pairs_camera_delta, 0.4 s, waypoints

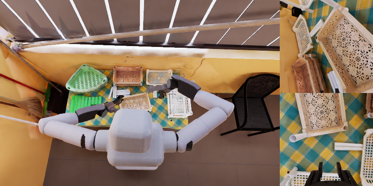R 159 17 1175, -22 31 93, -2 -95 31, 31. L -147 45 1215, 48 -34 81, -29 81 51, 26. Camera 1309, 1 -31 -95

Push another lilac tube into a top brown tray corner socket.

R: rotation rx=+0.0 ry=+0.0 rz=-0.1 grip=+1 | L: position x=-63 y=-17 z=+25 rotation rx=-14.5 ry=+5.8 rz=-37.9 grip=+1
